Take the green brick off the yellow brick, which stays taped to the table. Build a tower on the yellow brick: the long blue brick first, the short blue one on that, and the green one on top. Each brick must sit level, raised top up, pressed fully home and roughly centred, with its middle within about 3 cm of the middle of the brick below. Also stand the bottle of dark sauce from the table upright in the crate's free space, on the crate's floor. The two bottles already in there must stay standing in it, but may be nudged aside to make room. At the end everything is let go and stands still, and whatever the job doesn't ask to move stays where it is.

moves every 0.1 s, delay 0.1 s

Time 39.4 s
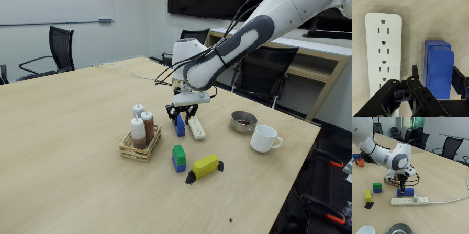C535 R507621400501600498403501477047e599495355

R490513509
R490509510503499501500
R490507510503500501500
R490507510
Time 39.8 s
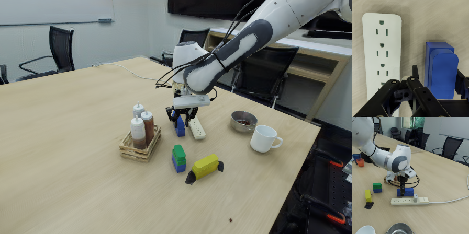C535 R507622400501600498403501477047e598496355

R490508509
R491508508
R493507505
R495504503
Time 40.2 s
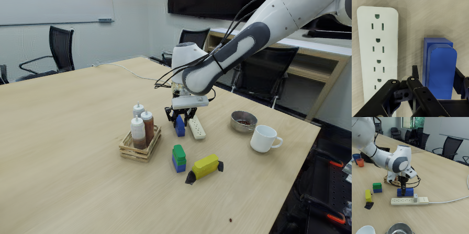C535 R506624402500600499403500477047e597498355

R498501502
R500498502
R501497501
R502498500
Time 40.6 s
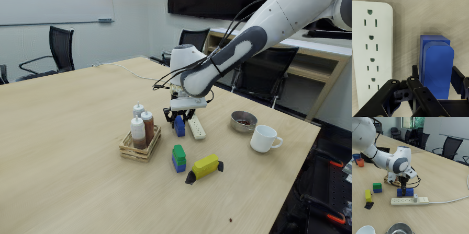C535 R504624403500600500403500477047e596500355

R503499499
R503499499
R503499499
R503499499
R503499499
R503499498
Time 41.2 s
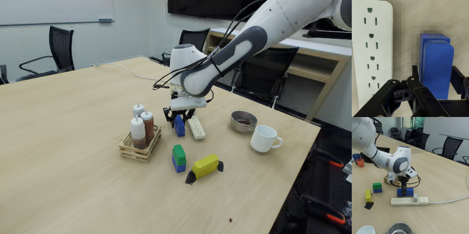C535 R504624403500600501403500477047e596500355

R504499499499500500460
R505499499499500500460
R505499499499500500460
R504498499499499500465
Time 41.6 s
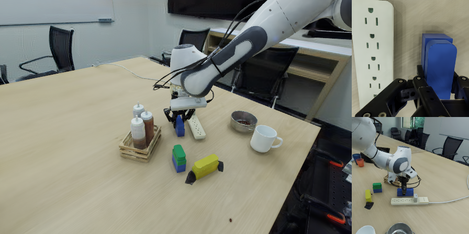C535 R505625403500600501403500477032e597500355

R503498498499499500468
R503498497499499500468
R503486496499499500468
R503474496
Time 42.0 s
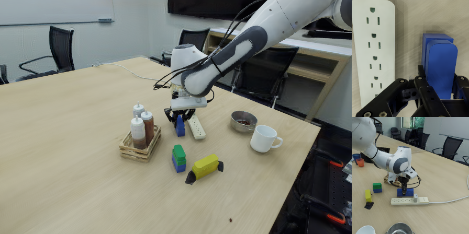C535 R505624403500600500403501477032e597498355

R506455484499508500490
R511439471499516500490
R519433450499527500490
R526432434498534499490
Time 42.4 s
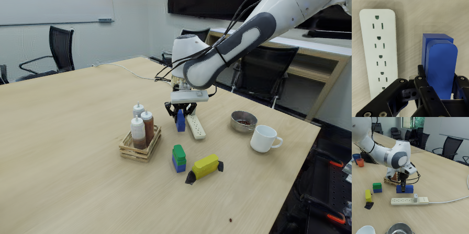C535 R506612400499600501401499489032e600488350

R533448421498542499490
R539464417498549499490
R541481414499553499490
R540492415499555501490
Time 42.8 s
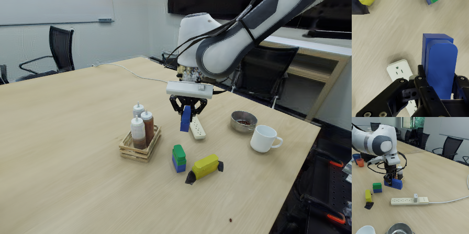C535 R514599376502600500406501533032e607472338

R536499418500554502490
R533503422500552502490
R526507437500543503490
R519511451500535503490
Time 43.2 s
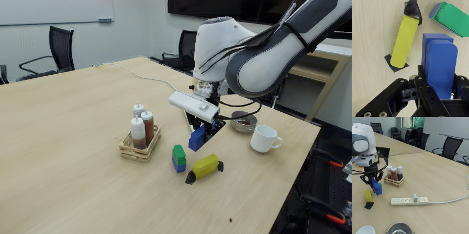C535 R525601351503600501433501575032e611463327

R509515473499523503490
R501517489499514503490
R494511499499508503490
R490506502499505503490
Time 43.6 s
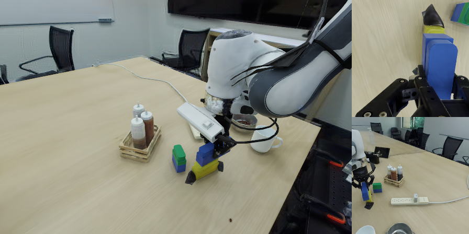C535 R530606344502600501447501585032e613461323

R487503501499504503490
R486502500499503503490
R486502500499503502490
R487502500499502502490
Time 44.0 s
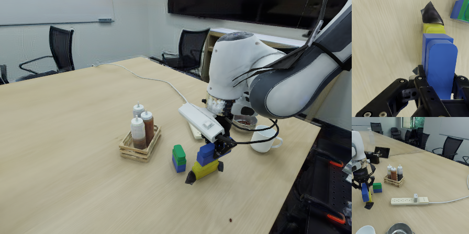C535 R530606345502600500449501586032e613462323

R488503500
R489503500
R491502500
R494501501
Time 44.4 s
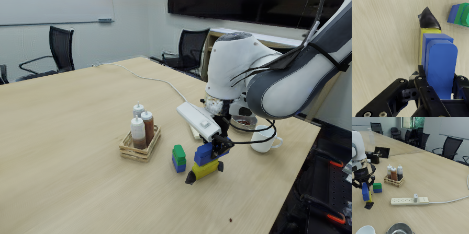C535 R527606344500600500450500587032e612462323

R497500501
hold
R502499500
R503499500
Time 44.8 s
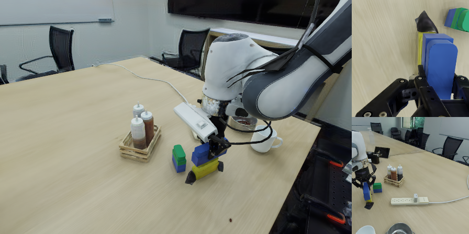C535 R526607345500600500450500587032e611463323

R503499500
R503499499
R503499499
R503499499
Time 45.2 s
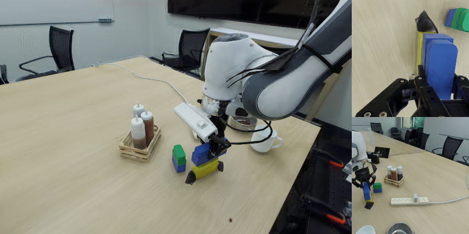C535 R526607345500600500450500586032e611463323

R503499499
R503499499
R503501500
R504503500
R504505501
R503507501
R502508501
R501509501
R500509501
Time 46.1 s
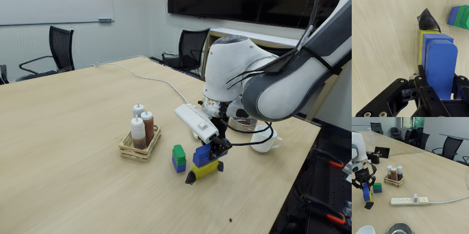C535 R527608345501600499450501586032e610463323

R499508501
R498507502
R497506502
R496505502
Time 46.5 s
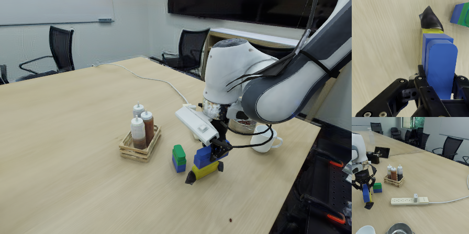C535 R528609344502600499450502586032e610464323

R496504502
R495504502
R495504502
R496507502
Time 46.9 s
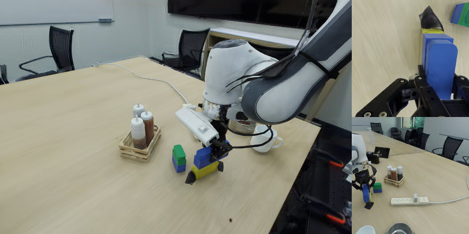C535 R528610345501600499450501586032e609464323

R498509502
R499510501
R499511501
R500510501
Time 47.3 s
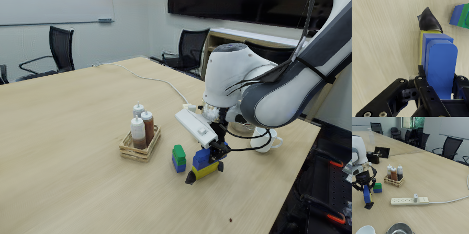C535 R527612345501600500450501586032e608465323

R499511500
R499513500
R499512499
R499510499
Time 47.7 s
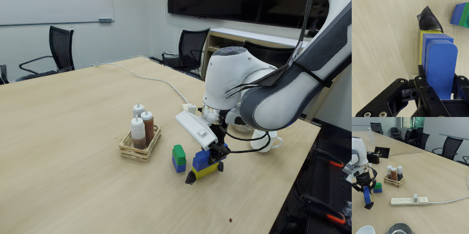C535 R528614345500600500450500586032e607466323

R499507499
R498505499
R498503499
R498503499
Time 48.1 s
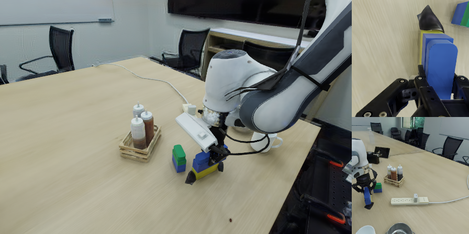C535 R528615345500600500450500586032e606467324

R498503499
R498503499
R498503499
R498503499
R498503499
R498503499
R498503499
R498503499
R499502499500500500528
R500500500500500500528
R500490500500500500528
R500478500500500500520
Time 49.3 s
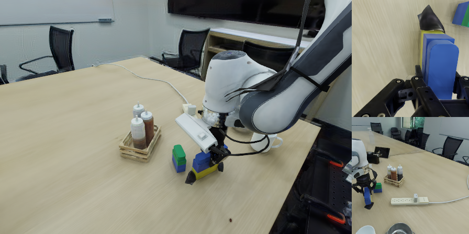C535 R528616345501600500450500586048e606467324

R497457502500498501512
R496439502
R494442504500483499500
R491452506500469499500
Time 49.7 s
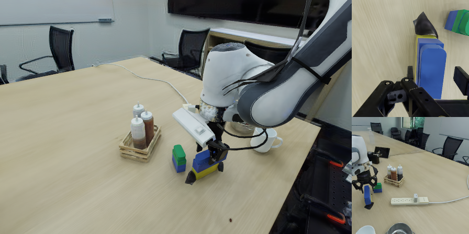C535 R524607346499600500446499584059e608465324

R487469509501459498500
R484482512501454498500
R480490515502452497500
R476493516502451497500
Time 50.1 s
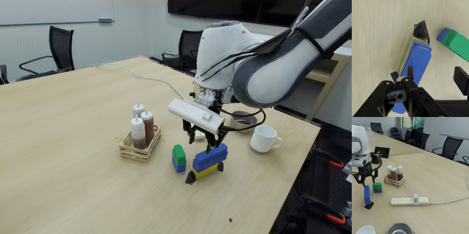C535 R517601347498600498412499548059e609465326

R474495517503450497500
R472496517503450498500
R475496516503453498500
R478497515503456498500
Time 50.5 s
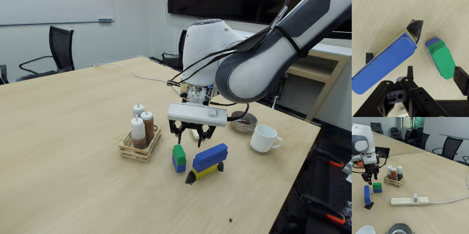C535 R508601350497600498400497500059e606469330

R483500514503464497500
R486502513503470497500
R492506511503481497500
R496509509503489497500
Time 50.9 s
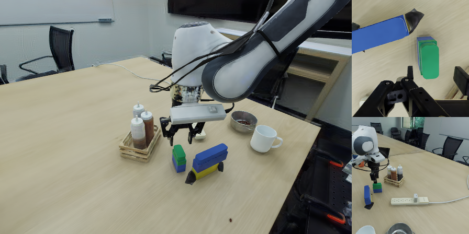C535 R503604352498600497404497474059e603473333

R500505508503495497500
R501499507503497498500
R501494507503498498500
R502490507503498498500
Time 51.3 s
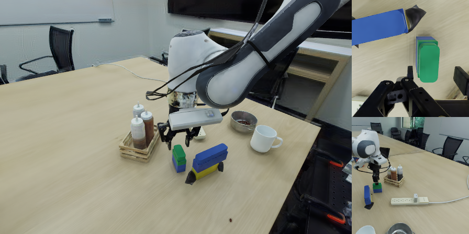C535 R502607352499600497404498471059e600476334

R503489507504498498500
R504490506503498498500
R505491505503499498500
R505492503
